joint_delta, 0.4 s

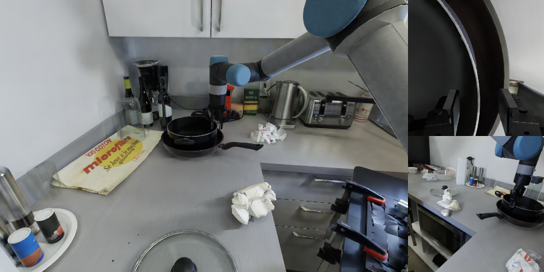R joints -203 -45 73 -118 -90 47, 738 -173 128, -1 0 -100, -94 -34 1, 31. Camera 276 533 504, 54 -71 -45, -79 -61 1

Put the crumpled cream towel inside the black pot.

R514415555527500514553
